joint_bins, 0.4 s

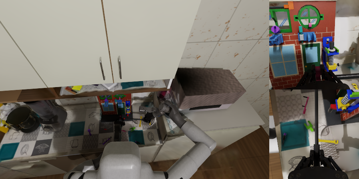R joints 85 53 -91 -90 36 29 58, 464 -140 176, 10 51 -85, 99 -7 7, 15. L joints -9 27 55 -109 -19 -3 54, 478 60 196, 99 -7 10, -8 -100 2, 12. Camera -78 -32 1231, 63 -2 -77, -1 -100 2

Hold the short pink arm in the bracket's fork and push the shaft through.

135 132 134 133 114 99 123 0 120 127 127 127 143 126 131 0
